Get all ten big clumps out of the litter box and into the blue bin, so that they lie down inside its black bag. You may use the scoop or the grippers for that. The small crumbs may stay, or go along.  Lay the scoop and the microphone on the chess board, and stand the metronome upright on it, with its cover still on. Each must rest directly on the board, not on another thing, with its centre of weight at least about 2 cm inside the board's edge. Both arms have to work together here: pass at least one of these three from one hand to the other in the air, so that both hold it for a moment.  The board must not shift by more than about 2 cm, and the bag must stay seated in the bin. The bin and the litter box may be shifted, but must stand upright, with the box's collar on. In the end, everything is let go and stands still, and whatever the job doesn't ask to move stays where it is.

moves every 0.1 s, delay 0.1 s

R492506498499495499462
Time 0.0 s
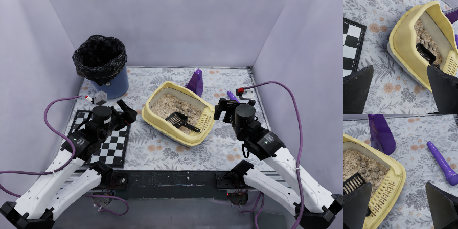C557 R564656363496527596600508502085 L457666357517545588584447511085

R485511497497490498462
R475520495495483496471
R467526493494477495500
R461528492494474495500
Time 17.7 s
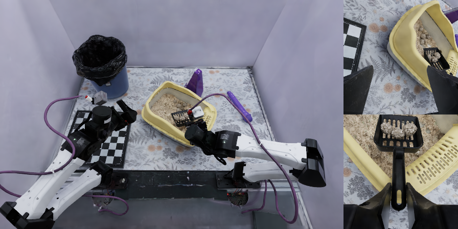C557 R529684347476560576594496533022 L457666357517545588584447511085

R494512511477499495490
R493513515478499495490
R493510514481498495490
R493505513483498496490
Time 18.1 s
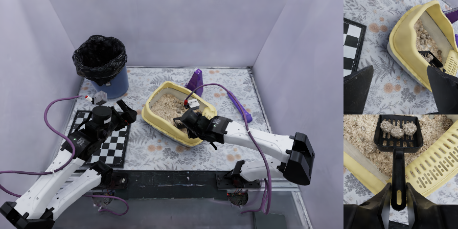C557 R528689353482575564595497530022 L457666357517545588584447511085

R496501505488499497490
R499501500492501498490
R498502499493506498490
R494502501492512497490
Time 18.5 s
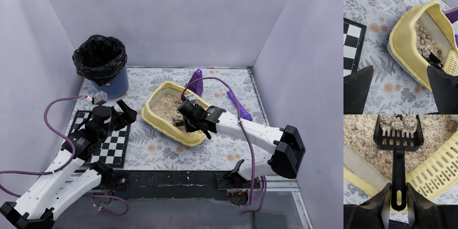C557 R526689357484580558596498529022 L457666357517545588584447511085

R488501506491517497490
R486502510491520497490
R488500512492521497490
R489499512493521497490
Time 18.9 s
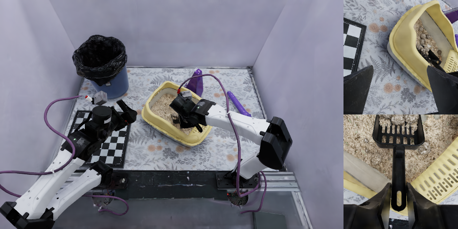C557 R521689361492584554598498517022 L457666357517545588584447511085

R490497513494522497490
R489497515495522497490
R489498518497523498490
R490499519498523498490
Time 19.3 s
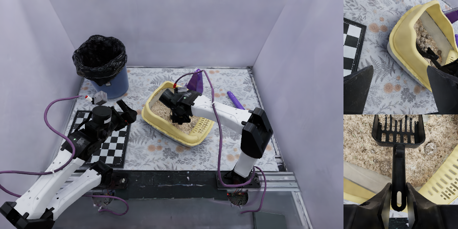C557 R515689366502587549600497500022 L457666357517545588584447511085

R492500519500523498490
R493500518501523497490
R495502516502523496490
R496502516503523496490
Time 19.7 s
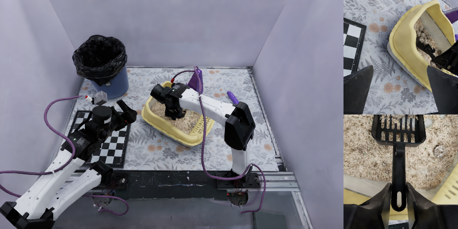C557 R508690373512587548598498479022 L457666357517545588584447511085

R497503515504521495490
R498503515505520494490
R499502513506518493490
R500502512507517492490
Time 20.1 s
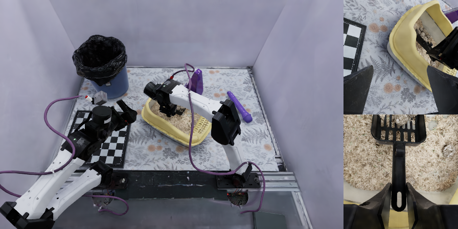C557 R503692378520586547593498463022 L457666357517545588584447511085

R500502512508515492490
R500502512508514492490
R500500507506509493490
R502498502505505495490
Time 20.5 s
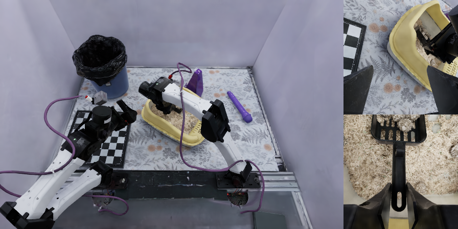C557 R500694382527584548588498453022 L457666357517545588584447511085

R506497502505503495490
R507495502505503495490
R507490498510502493490
R506484494515502491490
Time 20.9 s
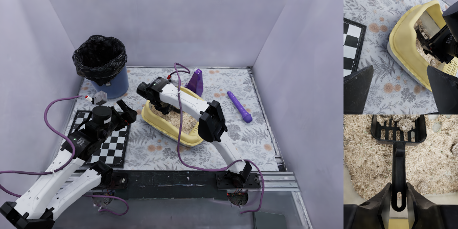C557 R500694382529583548587498451022 L457666357517545588584447511085

R506474487517499492490
R506461481517497494490
R507448475518494495490
R507437471521491496490
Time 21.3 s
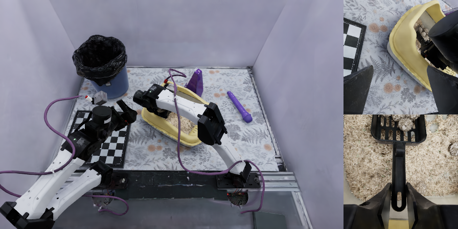C557 R499693377532576557589497454022 L457666357517545588584447511085

R508439470523489494490
R508446471523488492490
R506454473522488493490
R508461479522489493490
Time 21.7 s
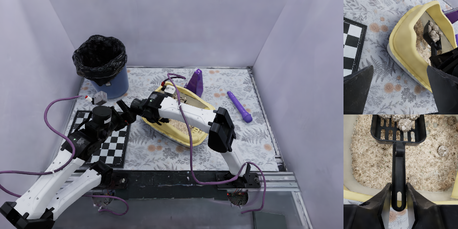C557 R500681368527565571593500465022 L456667356516546587584448512084

R507469483520490493490 L502498501
R506474486517491494490 L502497502
R507477490515493495490 L502496502
R510479493513495495490 L502497502
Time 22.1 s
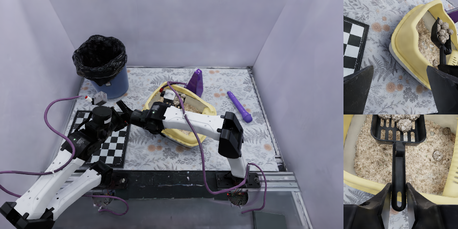C557 R500678362522555580596501473022 L456667357516545588584448512084

R512478493512496495490 L502499501
R512475494512496496490
R512475493512495496490 L499502499
R512475493512495496490 L499502499
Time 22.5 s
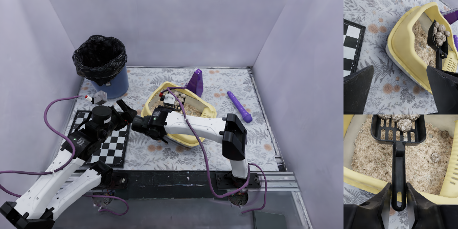C557 R502679360520551583597499477022 L457666357517544588583446511084

R510476495511496496490 L499502499
R508477498509498497490 L499502499
R507478499508499497490 L499502499
R508479500508499497490 L499502499
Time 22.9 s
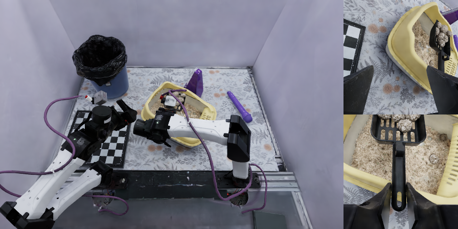C557 R502678359519549585598499479022 L457666357517544588583446511084

R508479500508499497490 L499502499
R508479500508499497490 L499502499
R508481500507499497490 L499502499
R507485500505500497490 L499502499
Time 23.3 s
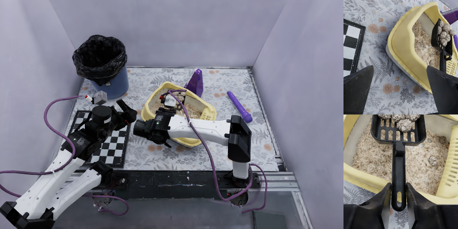C557 R503676358518546587598499480022 L457666357517544588583446511084

R506491501503500498490 L499502499
R503497501
hold
hold
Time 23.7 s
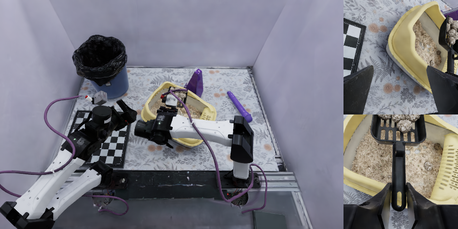C557 R505672359519542589598498480022 L457666357517545588584446511084

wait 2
R496496499500497500490 L499499499503503503485
R493491498500495500490 L499499499507506506485
R491487498501492500490 L500498498511510510489
R488484497501491500490 L501496498515514513500
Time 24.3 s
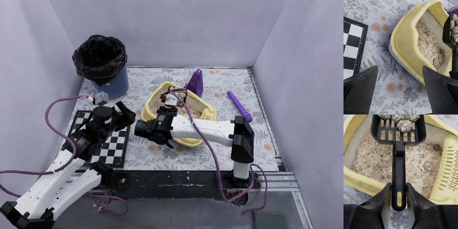C557 R504671358518542589598496482022 L456668356517546587586450510070

R486485495501489501490 L502489498519517514500
R484489493501488501490 L503488499521518515500
R482491492501487501490 L504487500522518516500
R481493491501487501490 L503486501522517517500
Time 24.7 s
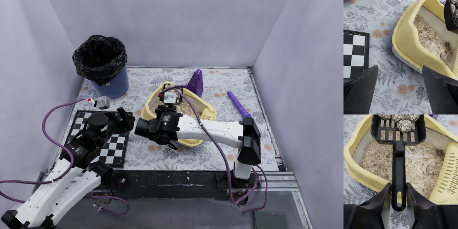C557 R502666357509541591600497492022 L456668354524535590592461491070

R479495491501486501490 L502486502522517518500
R478497491500486502490 L501484502523517518500
R478498490500485502490 L501483501523517517500
R476497489499485503490 L503482500523518518500
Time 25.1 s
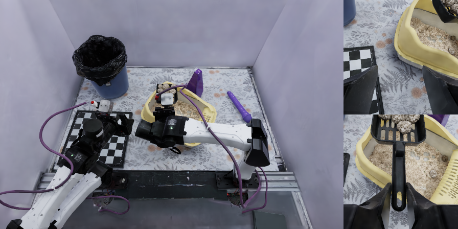C557 R499663354499538592600496503022 L455668354531525592594479474070

R474499489499484503490 L504482499523520518500
R473500488498484504490 L504482498524520518500
R472502488498483504490 L505482496524521518500
R472502488497483504490 L508482494524523519500
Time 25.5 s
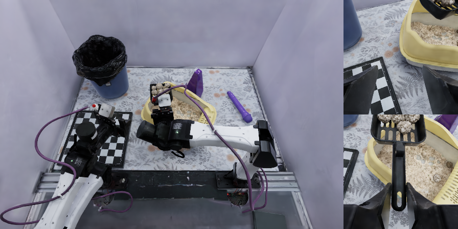C557 R496661352487536592599495516022 L452666354540515590591502459070

R471500489498482505490 L510481492523524519500
R471499490498482505490 L511483491523524519500
R471499491498481505490 L513485490524524519500
R470498491498481506490 L514487489524524520500
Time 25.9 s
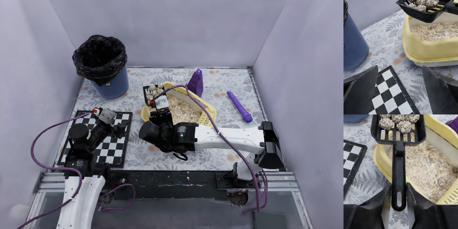C557 R493660350478536591596494526022 L452663354550509586583522449070

R470498493499481506490 L513488489525522520500
R471498496499481506490 L512488489525521520500
R472498498500481507490 L511490490525520520500
R472497501500482507490 L511491490525519520500
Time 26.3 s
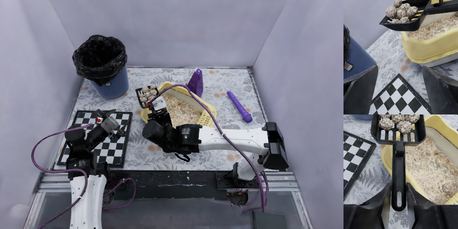C557 R489660348465535587592493540022 L453662352564503577567548443070

R474497503500483508490 L511493491525518520500
R475496506500484508490 L511495491525518520500
R477497507500485508490 L510495492526517520500
R477497506500485508490 L509496494526516519500
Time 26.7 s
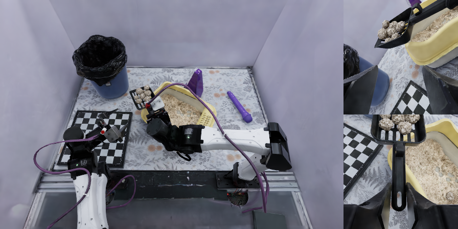C557 R488661350458535584588493547022 L455661351573500569551567446070

R479497504500487508490 L509498495525515519500
R481499503500488508490 L509499496524515518500
R483499502499490508490 L509499497525514517500
R484500503499491508490 L510501498525513517500
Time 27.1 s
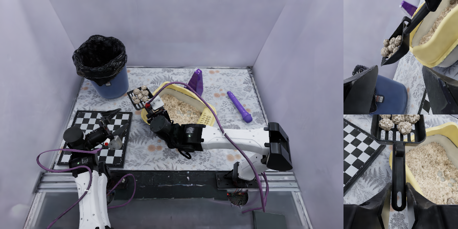C557 R487663351453535581585492552022 L457661350581499558532585458070

R484497502499492508490 L512502499525513516500
R484495501499492508490 L514501499526513516500
R484493499499493508490 L517503500525514515500
R484492499499493509490 L516504501524512513500
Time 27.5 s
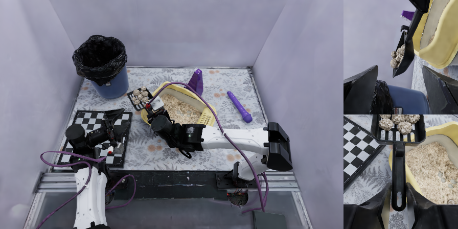C557 R487665352452535580584492554022 L460661350588500548512597478070

R484492500499494509490 L513503501520510510500
R484492500499494509490 L510502500517508509500
R485493500499494508490 L509500501516507508500
R487494499500495506490 L510501500515507507500
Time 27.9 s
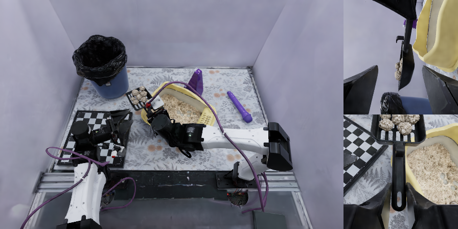C557 R485664352449534579583495556022 L464663351591502541501600494070

R490496498500496505490 L509500500511506506500
R494497498500498503490 L508499500511505505500
R497498499 L507500501511505506500
L505500501508504504500
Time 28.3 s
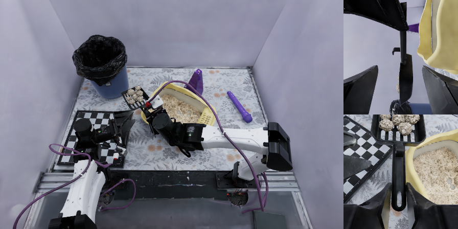C557 R483663352445532577581498559022 L466663351593503536496600502070

L503499502506502503500
L501496501504501501500
L501495500503501501500
L501495500
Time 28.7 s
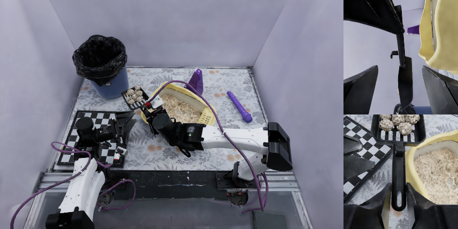C557 R483663352445532577581499559022 L467664351594503534494600508070

L501496500
L500496500
L500497500
L500498500
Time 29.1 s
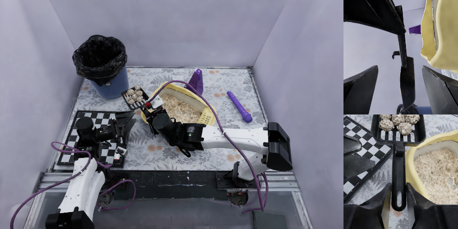C557 R483663352445532577581499559022 L467664351594503533493599510070

hold
hold
hold
hold
